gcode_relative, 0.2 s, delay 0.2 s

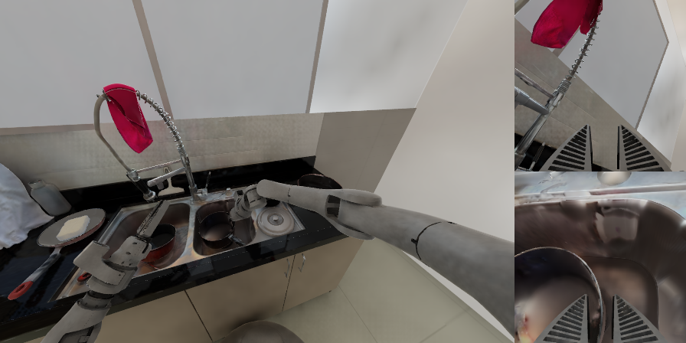R 623 162 -82, 40 38 -83, 45 -87 -18, 30. L 425 353 210, 85 -31 44, -50 -74 44, 34. Base. Camera 51 26 559, 87 0 -50, 0 -100 0

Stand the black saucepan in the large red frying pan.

T1 G91 G1 X-0.3 Y0.4 Z-1.2 A0.0 B0.0 C0.0 S30.4
T2 G91 G1 X0.0 Y0.0 Z0.0 A0.0 B0.0 C0.0 S35.4
